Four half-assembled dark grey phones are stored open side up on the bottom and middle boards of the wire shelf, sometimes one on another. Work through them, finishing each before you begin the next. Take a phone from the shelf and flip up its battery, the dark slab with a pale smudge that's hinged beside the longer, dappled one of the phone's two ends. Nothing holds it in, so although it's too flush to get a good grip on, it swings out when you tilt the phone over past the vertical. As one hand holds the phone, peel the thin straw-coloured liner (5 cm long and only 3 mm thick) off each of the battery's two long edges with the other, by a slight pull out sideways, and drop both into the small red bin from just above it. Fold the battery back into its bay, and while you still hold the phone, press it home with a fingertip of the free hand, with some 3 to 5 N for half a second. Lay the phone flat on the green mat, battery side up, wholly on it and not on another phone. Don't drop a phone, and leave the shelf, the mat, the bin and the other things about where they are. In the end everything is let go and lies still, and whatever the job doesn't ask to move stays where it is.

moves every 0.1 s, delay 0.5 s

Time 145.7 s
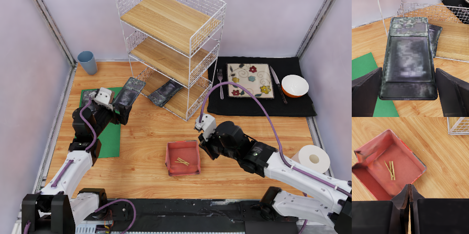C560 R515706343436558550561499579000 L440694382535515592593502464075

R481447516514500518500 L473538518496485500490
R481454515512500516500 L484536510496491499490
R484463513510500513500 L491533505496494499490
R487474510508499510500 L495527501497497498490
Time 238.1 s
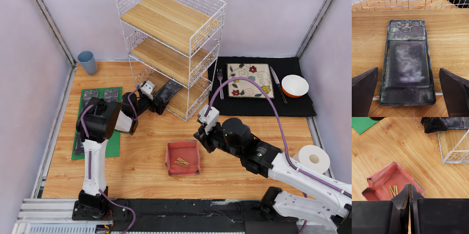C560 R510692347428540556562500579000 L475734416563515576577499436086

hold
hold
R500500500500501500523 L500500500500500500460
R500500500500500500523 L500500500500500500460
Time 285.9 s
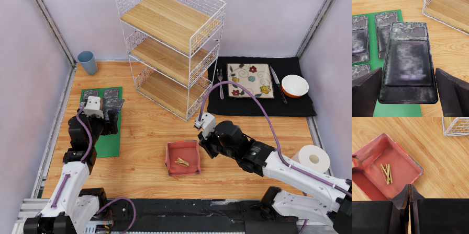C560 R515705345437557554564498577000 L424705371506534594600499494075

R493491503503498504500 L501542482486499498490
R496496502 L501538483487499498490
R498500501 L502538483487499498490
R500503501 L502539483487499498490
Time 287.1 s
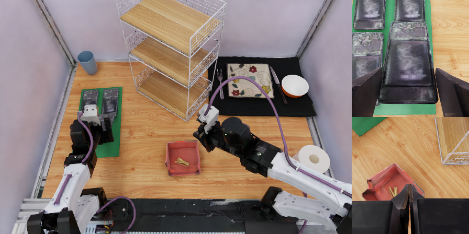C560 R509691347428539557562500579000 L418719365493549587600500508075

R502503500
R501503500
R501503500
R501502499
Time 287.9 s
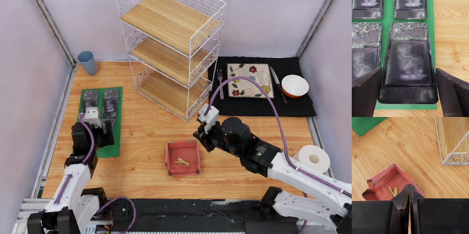C560 R509691347428539557562500579000 L418722363493552585600500509075

hold
hold
L501503502502500500490
L502507503504500500490
L502513501504500500490
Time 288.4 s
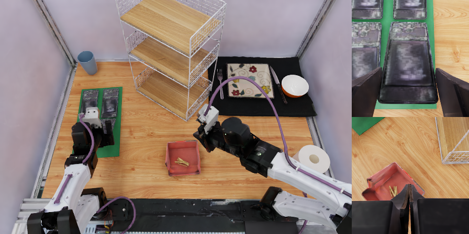C560 R509692347428540556562500579000 L418722363493552585600500509075

L501515500504499500490
L500518497
L500522493
L499518494
L499518494
L499516495
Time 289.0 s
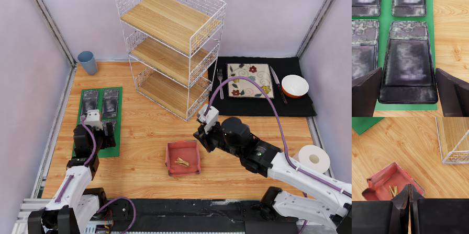C560 R509692347428540556562500579000 L418725363493551586600500508075

L499517495
L500515495
L500516494
L500516494
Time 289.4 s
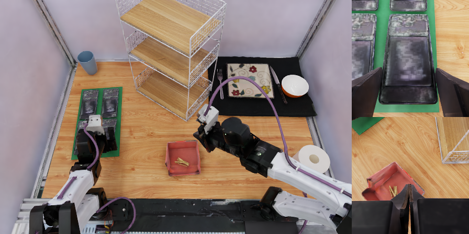C560 R509692347428540556562500579000 L419729361493548587600500509075

L500519493496500500490
L500518493496500500490
L500517493496500500490
L500516492495500500490
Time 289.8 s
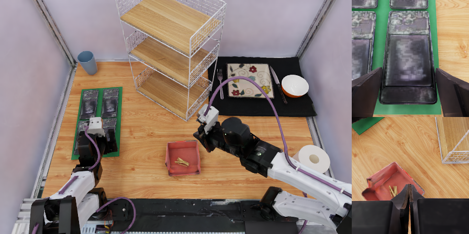C560 R509692347428540556562500579000 L419731361492546588600500509075

L500517491494501499490
L500515491494501499490
L500515491494501499490
L501514491494501500490
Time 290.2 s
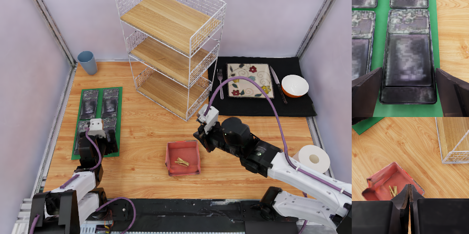C560 R509692347428540556562500579000 L419733362492544589600500509075

L501514491494501500490
L501514491494501500490
L501513492494500500490
L501512492494500499490
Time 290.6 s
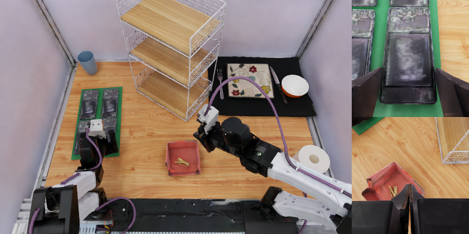C560 R509692347428540556562500579000 L418734362492544589600500509075

L501511493495500499490
L501509493496500499490
L501507495497500500490
hold
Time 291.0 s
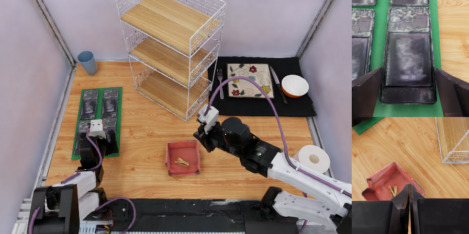C560 R509692347428540556562500579000 L418734361492545589600500509075

L500497502
L499496503
L499496503
L499497503
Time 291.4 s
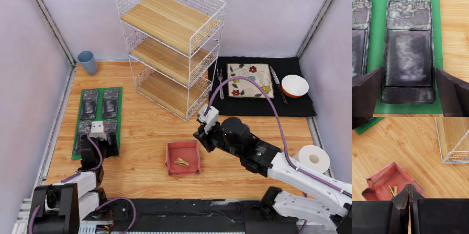C560 R509692347428540556562500579000 L419737359492549587600500509075

L499497503
L500497503
L500496503
L500496503
L499497503
R500500500500500500540 L499497503501500500514
R500500500500500500540 L500497502501500500512
R500500500500500500540 L500497502501500500512
R500500500500500500540 L500495504
R500500500500500500540 L500495504
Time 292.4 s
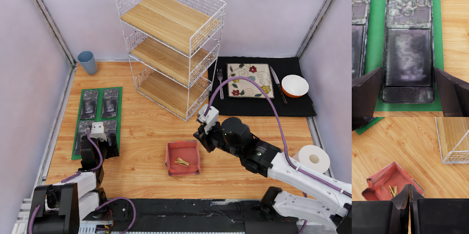C560 R509692347428540556562500579000 L419738359492550586600500509075

R500500500500500500532 L500495504
R500500500500500500510 L500495504
L499495504
L499495504
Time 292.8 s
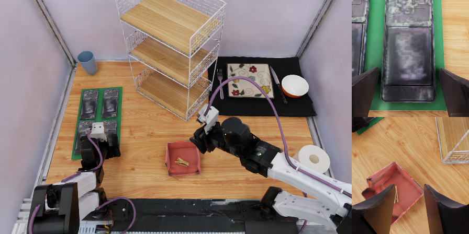C560 R509692347428540556562500579048 L419739358492551586600500509086

L500495504
L500496503
L500494502
L500492501
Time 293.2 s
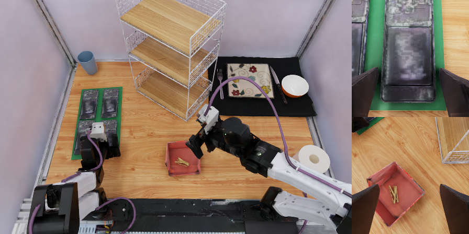C560 R509692347428540556562500579086 L419739358492551586600500509086

L500484501
L500480500
L502472497
L505469494496500500500
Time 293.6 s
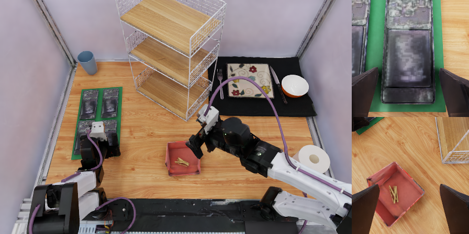C560 R509692347428540556562500579086 L419738359492550586600500509086

L509469491494500499500
L512472489492500499500
L510484488490499499500
L508491487490497499500
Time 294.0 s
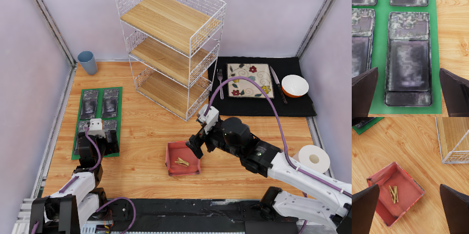C560 R509692347428540556562500579086 L419731361492545589600500509086

L503499489491496500500
L501502490492496500500
L497505493494496500500
L497504495496497500500
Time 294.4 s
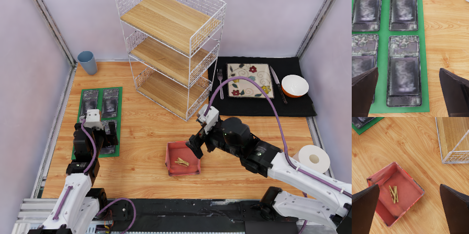C560 R509692347428540556562500579086 L422714363494541591600500506086

L497504497498497499500
L498503498
L498502498
L498502499
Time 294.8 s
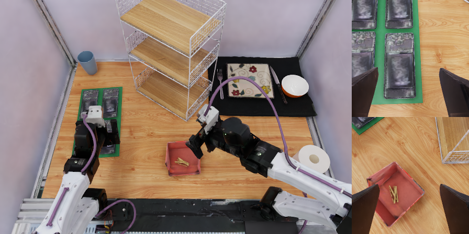C560 R509692347428540556562500579086 L424711361494546588600500506086

L498502499
L499502499
hold
hold
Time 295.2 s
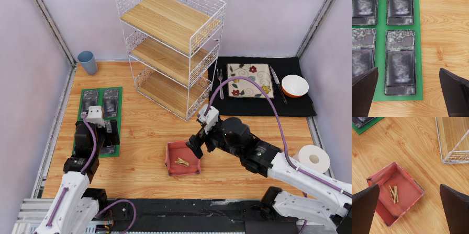C560 R509692347428540556562500579086 L424712360494548588600500507086

hold
hold
hold
hold
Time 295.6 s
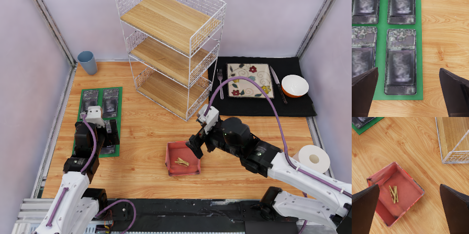C560 R509692347428540556562500579086 L424712360492548587600500509086

hold
hold
hold
hold
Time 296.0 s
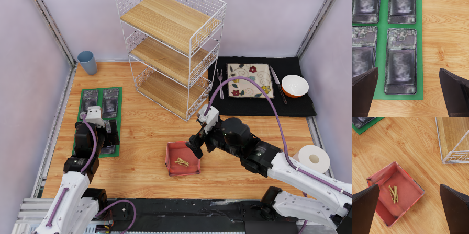C560 R509692347428540556562500579086 L423712360492549587600500509086

hold
hold
hold
hold
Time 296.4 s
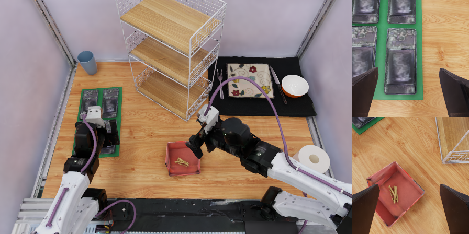C560 R509692347428540556562500579086 L424712360492549587600500509086

done
